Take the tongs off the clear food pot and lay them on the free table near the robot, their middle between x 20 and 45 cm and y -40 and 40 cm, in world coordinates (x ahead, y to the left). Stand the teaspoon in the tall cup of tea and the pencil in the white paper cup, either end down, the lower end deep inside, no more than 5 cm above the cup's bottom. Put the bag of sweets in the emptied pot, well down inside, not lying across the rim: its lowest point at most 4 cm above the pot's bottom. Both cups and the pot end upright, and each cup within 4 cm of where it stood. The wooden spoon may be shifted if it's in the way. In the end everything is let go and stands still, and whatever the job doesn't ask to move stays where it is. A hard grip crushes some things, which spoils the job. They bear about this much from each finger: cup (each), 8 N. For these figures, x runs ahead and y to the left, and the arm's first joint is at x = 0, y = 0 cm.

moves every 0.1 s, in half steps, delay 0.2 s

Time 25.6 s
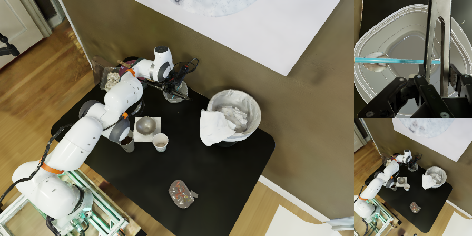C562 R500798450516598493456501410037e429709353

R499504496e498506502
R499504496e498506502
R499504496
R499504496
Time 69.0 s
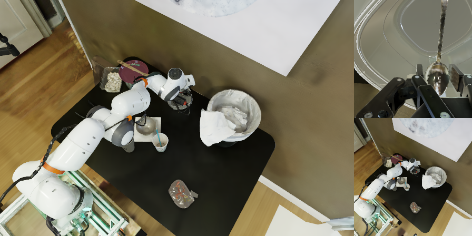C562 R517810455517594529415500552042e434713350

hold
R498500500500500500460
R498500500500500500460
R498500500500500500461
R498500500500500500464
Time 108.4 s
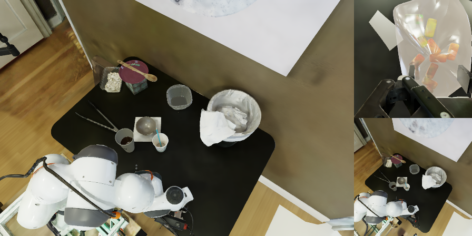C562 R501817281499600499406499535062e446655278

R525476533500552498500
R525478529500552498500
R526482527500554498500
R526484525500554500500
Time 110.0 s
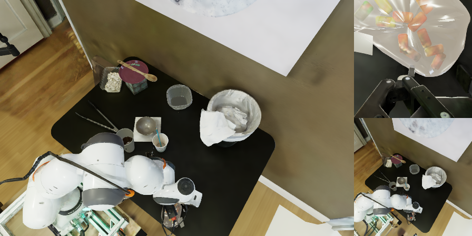C562 R511821290498600499461500592062e450660289

R472500450
R467500447502504498500
R464500451
R466500461
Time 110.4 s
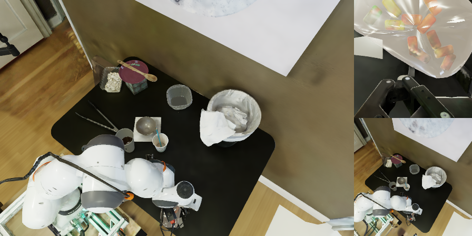C562 R510821286498600499464500593062e451660287

R500500500500500500500
R500500500
hold
hold
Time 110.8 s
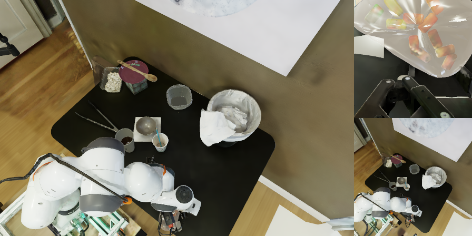C562 R509821282498600499466500594062e450660285

R497500495500500500500
R492498488
R487498479500502500500
R483498472
R482498474
R480498474500504500500
R476498475
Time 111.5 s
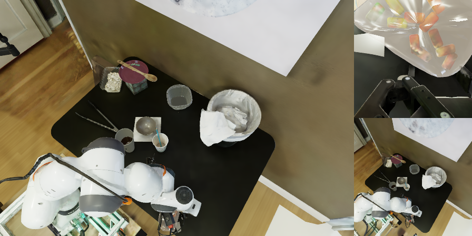C562 R509821281498600499467501594062e450660285

R474498477
R472498477
R470498474
R468498474502502500500
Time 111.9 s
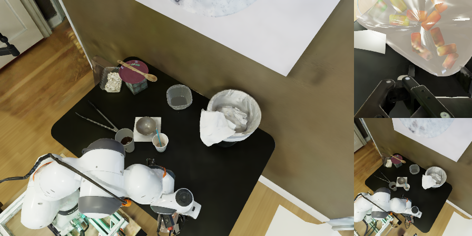C562 R509821279498600499468501595062e450660284

R470498476
R473498483
R476498488
R477498492
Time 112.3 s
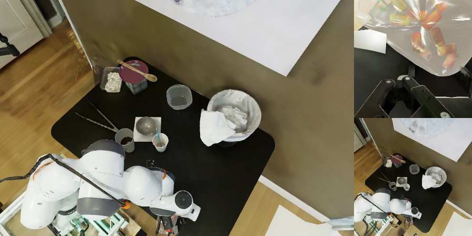C562 R508821277498600499470501595062e450660283

R477498494
R477498494
R479498494
R480498496
R482498497
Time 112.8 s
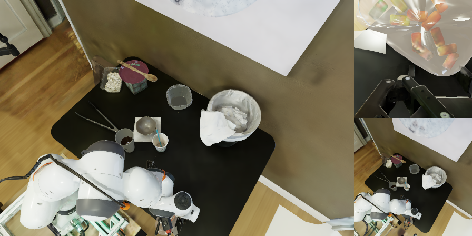C562 R507821276498600499471501596062e450659283

R484498499
R487498502
R493498503
R499498506
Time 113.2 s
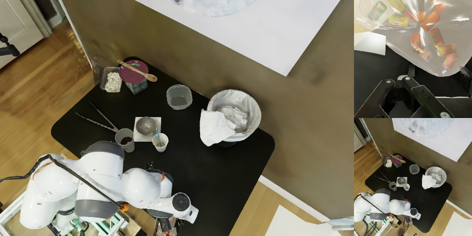C562 R506821275498600499470501595062e450659282

R501498506
R501498506
R501498506
R501498506
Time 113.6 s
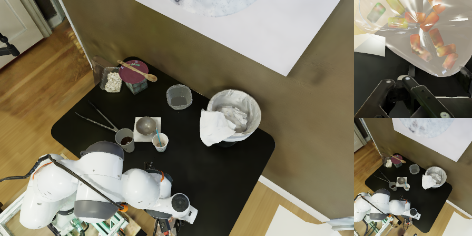C562 R505821274498600499470500595062e449659282

R501498506
R501498506
R503498507
R503498505
R503498505
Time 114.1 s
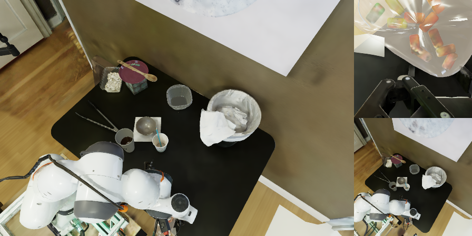C562 R505821275498600499469500595062e449659281

R504498503
R504498503
R511480504
R517464505
R520442504
R518424499
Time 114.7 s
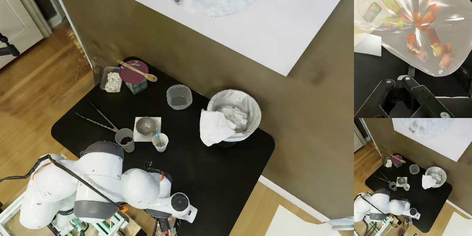C562 R505821276498600500469500595062e449658282

R506410489505508497493
R491404480511512496493
R470410466521522494493
R454418451532528492500
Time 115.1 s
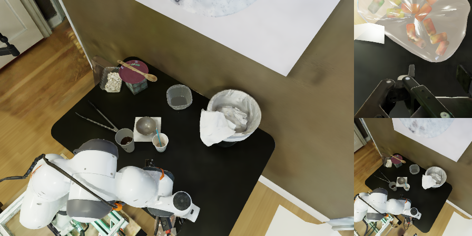C562 R507813277499600501470499595059e445654280

R440430438538532493500
R433440429540532493500
R433452429540532493500
R437462432542530493500
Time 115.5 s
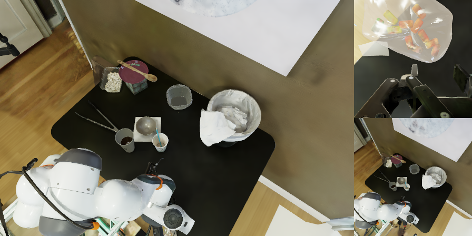C562 R501804272504598518484483597054e435647270

R442476437542530493500
R450484438544528492500
R460496440544528492500
R468506441546526490500
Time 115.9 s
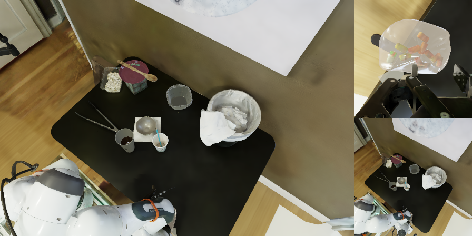C562 R491801262511592537500462593054e425644256

R480522444548526490500
R491534446551524489500
R506546444553524489500
R510556443553524489500
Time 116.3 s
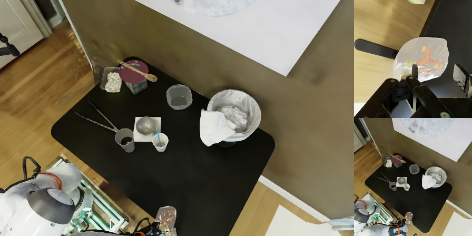C562 R482801255520581555510442581054e419646245

R518564444555524489500
R522570447554522491500
R527578452552518493500
R530586457548516494500
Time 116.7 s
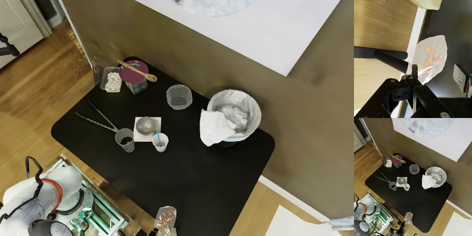C562 R480806250530563571516423561054e416658229

R530578479535508498500
R531568499522504500500
R525548517512500502500
R522528522506496503500
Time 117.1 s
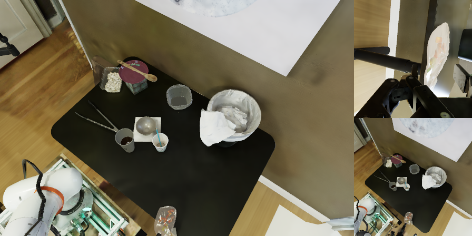C562 R484815248539545580517411541054e416675217

R521514520e529514509
R517510509
R513510504
R510510502
